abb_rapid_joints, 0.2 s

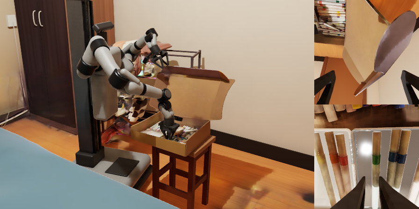R joints -57 28 -78 -90 27 61 -31, 411 -89 27, -1 3 -100, 96 -29 -2, 18. L joints 51 83 117 -136 26 -67 -92, 279 236 358, 57 -3 -82, 4 100 -1, 89. Camera 894 -1666 829, -31 89 -34, 94 33 0
T_ROB_R: MoveAbsJ [-56.6,27.9,-78.4,-90.2,27.0,61.3,-30.6], vmax, fine, tool0;
T_ROB_R: g_MoveTo 18.1;
T_ROB_L: MoveAbsJ [51.4,83.5,116.9,-136.3,25.9,-66.6,-92.0], vmax, fine, tool0;
T_ROB_L: g_MoveTo 89.3;

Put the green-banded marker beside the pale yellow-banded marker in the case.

T_ROB_R: MoveAbsJ [-55.8,27.7,-78.4,-89.7,26.1,60.5,-29.6], vmax, fine, tool0;
T_ROB_R: g_MoveTo 18.7;
